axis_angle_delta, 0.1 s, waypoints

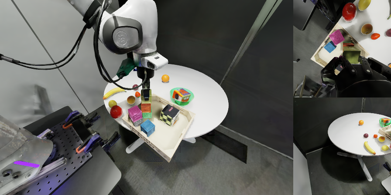R 484 -194 159, 0 0 -100, 76 65 0, 48. Camera 204 -440 468, 57 50 -65, 64 -76 -2

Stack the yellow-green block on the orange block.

position: -0.3 0.2 -1.4; rotation: 0.30 0.72 0.63 0.4; gripper: 0.8
